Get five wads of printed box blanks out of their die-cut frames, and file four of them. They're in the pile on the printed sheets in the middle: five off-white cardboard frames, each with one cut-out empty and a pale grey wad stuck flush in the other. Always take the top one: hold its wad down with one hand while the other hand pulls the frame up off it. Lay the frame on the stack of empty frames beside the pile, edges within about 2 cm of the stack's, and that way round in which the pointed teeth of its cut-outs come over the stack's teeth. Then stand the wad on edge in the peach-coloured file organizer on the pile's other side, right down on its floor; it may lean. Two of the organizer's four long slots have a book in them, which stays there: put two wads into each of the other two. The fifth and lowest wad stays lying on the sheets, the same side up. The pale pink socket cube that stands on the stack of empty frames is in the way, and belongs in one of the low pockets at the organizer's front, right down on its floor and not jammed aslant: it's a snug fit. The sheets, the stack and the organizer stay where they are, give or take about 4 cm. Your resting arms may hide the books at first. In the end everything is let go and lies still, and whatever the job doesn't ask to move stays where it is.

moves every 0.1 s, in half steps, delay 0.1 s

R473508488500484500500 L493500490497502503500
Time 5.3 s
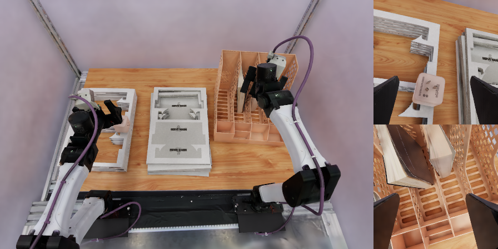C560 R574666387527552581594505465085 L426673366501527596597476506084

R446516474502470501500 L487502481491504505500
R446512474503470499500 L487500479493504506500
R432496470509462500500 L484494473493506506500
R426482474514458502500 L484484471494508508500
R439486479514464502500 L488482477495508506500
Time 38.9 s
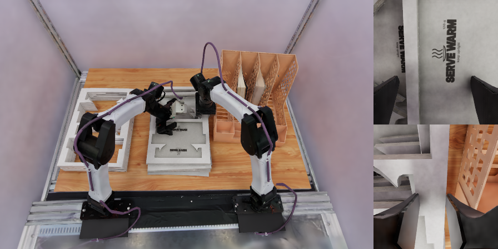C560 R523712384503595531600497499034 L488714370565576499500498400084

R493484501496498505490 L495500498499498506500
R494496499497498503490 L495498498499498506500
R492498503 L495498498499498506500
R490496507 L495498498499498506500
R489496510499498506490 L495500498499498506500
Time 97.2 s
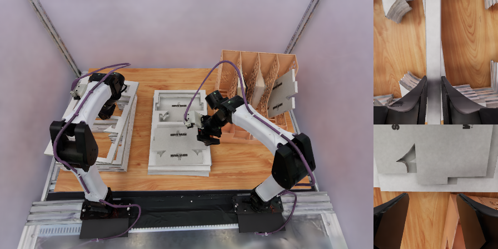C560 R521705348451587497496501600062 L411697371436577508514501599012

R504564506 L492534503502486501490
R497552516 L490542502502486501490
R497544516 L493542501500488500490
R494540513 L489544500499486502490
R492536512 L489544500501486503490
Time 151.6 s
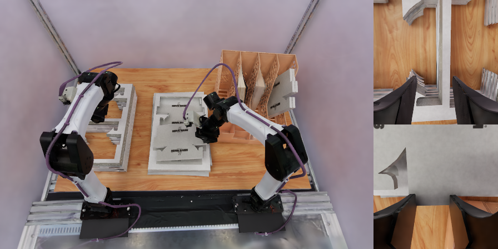C560 R521710352452588495501507600041 L408688365436577507500491600040

R465370528525498533500 L500486504506500507500
R472366529528498530500 L498486505504500506500
R472350534535498531500 L496488505505500504500
R471356535535498531500 L497492503
R474354534537498530500
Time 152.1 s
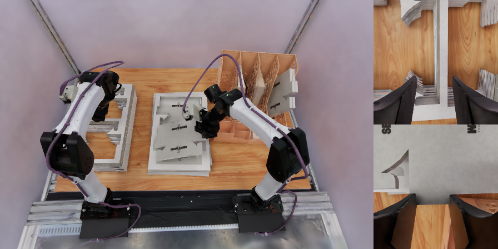C560 R518699353448586497501504600041 L408686366434575509501489599040

R478376530532498525500
R480376530532498525500
R479376532537498525500
R481374533537498525500
R481376533539498526500
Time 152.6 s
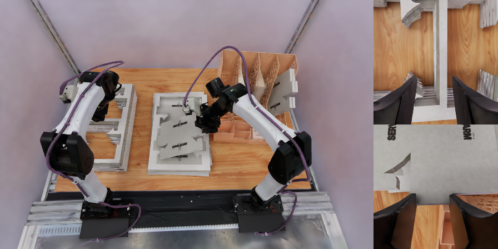C560 R518691354446584500501500600041 L408686366434574509501489599040

R484378532540498524500
R484382530538498523500
R484384530538498523500
R485386533538498523500
R485388533539498522500
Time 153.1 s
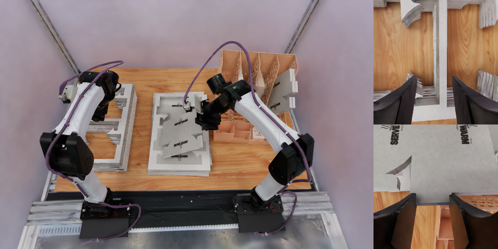C560 R517686355445583502501498600041 L408686366434574509501488599040

R486390531539498522500
R486396531539498522500
R488404532537498521500
R489406530537498521500
R489406530537498521500
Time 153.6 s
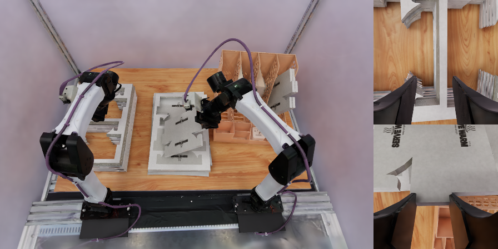C560 R517683355444583503500496600041 L408686366434574509501488599040

R489406530537498521500
R489412530535498520500
R490430526528498517500
R493460521517498510500
R493490516506500505500
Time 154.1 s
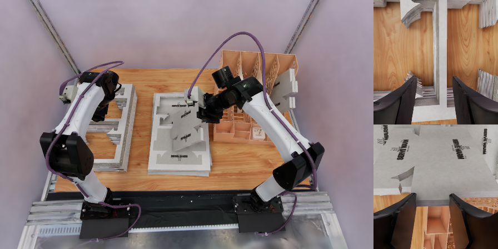C560 R516672357438577514500483598041 L408686366434574509501488599040

R495508511
R497510507
R498512505
R499512502
R498514499
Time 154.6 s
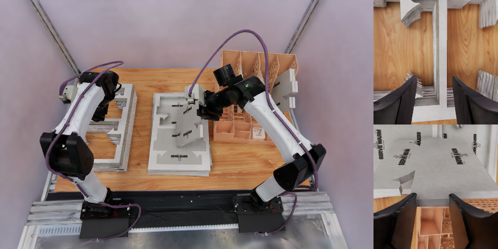C560 R515670359436575516500479598041 L408686366434574509501488599040

R498514499
R499514497
R499510497
R500508496
R500508496
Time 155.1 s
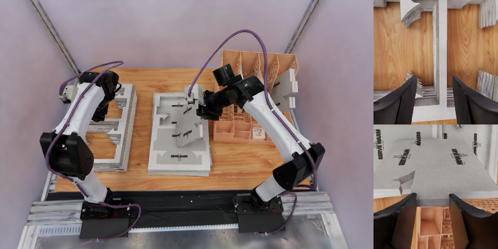C560 R515671359436576516500479598041 L408686366434574509501488599040

R500506496
R500506496
R502506496
R502506496
R502506496
R502506496
R500504496
R500504496
R502504496
R502504496
R504480500512504492490 L502500501500514500500
R505456502525508487490 L502498501500530500500
R511432509539514480490 L503496503500546500500
R518410514552518477490 L504484511504554500500
R529390524562524475490 L503480519505558498500
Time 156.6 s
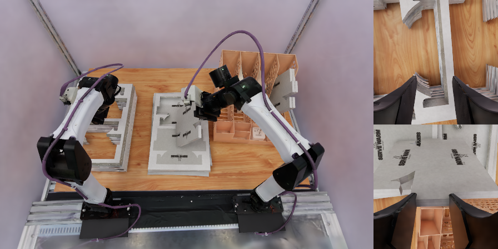C560 R513670358439577518499476597041 L408688363435575515513491599040

R538374532569528478490 L503484523504560500500
R541360536572528480490 L504490526502562501500
R539352535574528482490 L500492524504560502500
R544348533575528483490 L499488526504560500500
R551350534575530483490 L501486527506560501500
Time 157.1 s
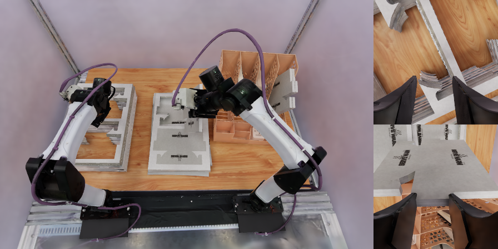C560 R513659359453578541499453588040 L410687363446576535545492589040

R569354531575532483490 L502484529506562501500
R568372528564528489490 L503486528508546501500
R583368526566528490490 L503486528508548501500
R600372521563526491490 L503486528509544500500
R615378516564526489490 L500486524509546500500
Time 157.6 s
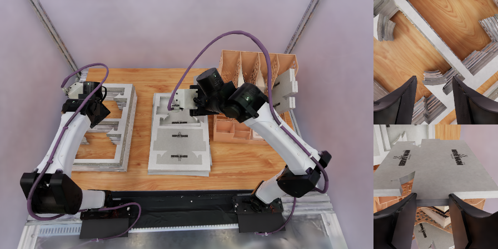C560 R518649361464571561499434575040 L411687364459577549569491572040

R618390515561526490490 L500482524509542500500
R623400518557528490490 L504480526511546500500
R627406526553530489490 L504482526511548500500
R614414529548528491490 L503484523511542500500
R587444545532524492490 L503482523511544500500
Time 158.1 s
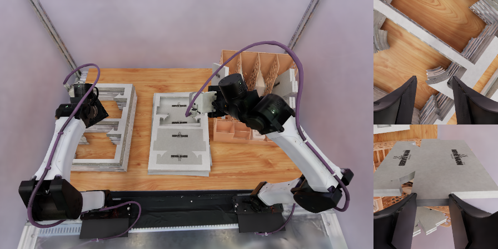C560 R533643360472562574499423564040 L411687364473578556584491553040

R561472560514520498490 L505480524512546499500
R540484564507514499490 L503482523512542499500
R521504571496508500490 L503482523512542499500
R510510570490504502490 L505480522513544499500
R513500565494502504490 L505480522513544499500
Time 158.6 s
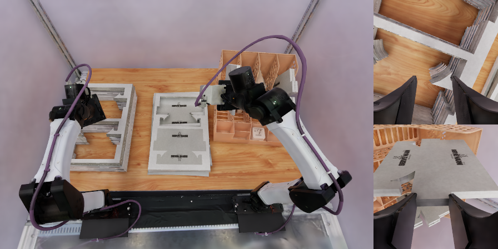C560 R542649368480568570502428570040 L412687364487579560594489534040

R519496565494502504490 L505480524513544499500
R521496566493500506490 L505478524513546499500
R521494566493498506490 L505478524513544499500
R523502571493498506490 L505478524513534501500
R524512570489496504490 L502480525511524500500
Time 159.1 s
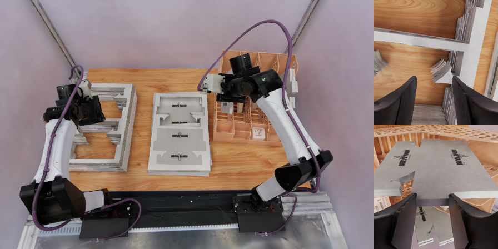C560 R544661379477580555507444583040 L413686364502578562599488512040

R522508564492494503490 L502480525509514500500
R522508564492494503490 L498480523509508500500
R522506560492492503490 L497480523510506498500
R519492546497494501490 L497478523510506498500
R520490539498494499490 L496480520509504500500
